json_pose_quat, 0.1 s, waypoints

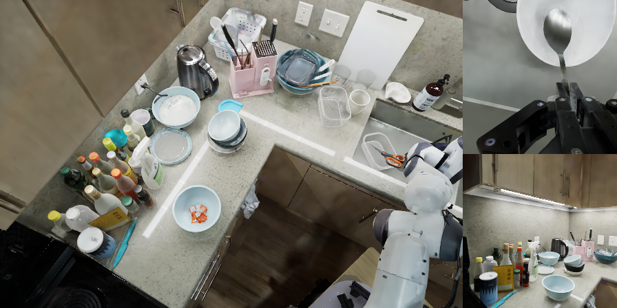R 139 -793 115, -12 -17 -98, -71 -68 20, 10. Camera 317 216 1331, 36 -30 -89, -64 -77 0
{"arm": {"position": [0.139, -0.793, 0.115], "rotation": [0.102, 0.916, -0.388, -0.020], "gripper": 0.010}}

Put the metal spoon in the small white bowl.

{"arm": {"position": [0.141, -0.806, 0.097], "rotation": [0.112, 0.912, -0.395, -0.007], "gripper": 0.000}}
